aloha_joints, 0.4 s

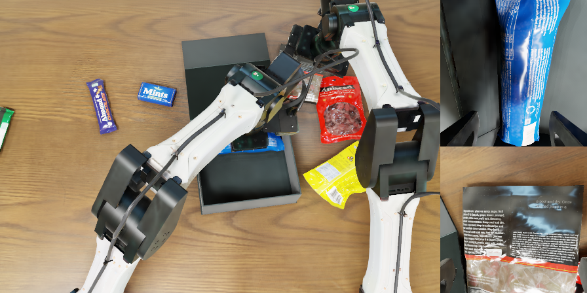R joints 7 140 124 -56 -7 25, 542 -171 58, 28 15 -95, -27 -94 -23, 90. L joints -41 126 107 -67 -9 43, 361 -20 80, 17 7 -98, -98 -13 -17, 52. Camera 32 27 901, 34 0 -94, 0 -100 0
[-0.716, 2.201, 1.873, -1.161, -0.150, 0.743, 0.57, 0.115, 2.447, 2.156, -0.982, -0.123, 0.443, 1.00]

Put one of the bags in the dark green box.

[-0.610, 2.144, 1.954, -1.246, -0.080, 0.638, 0.70, 0.152, 2.596, 2.346, -1.063, -0.057, 0.462, 1.00]
